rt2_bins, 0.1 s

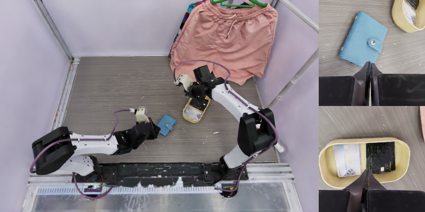R 345 -182 113, 40 29 -87, 83 -51 22, 0. L 201 7 77, 73 -48 -49, -18 -83 53, 0. Camera -175 -11 949, 50 1 -87, -1 -100 -2

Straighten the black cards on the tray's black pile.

0 135 123 126 125 127 127 255 128 128 128 128 128 128 255
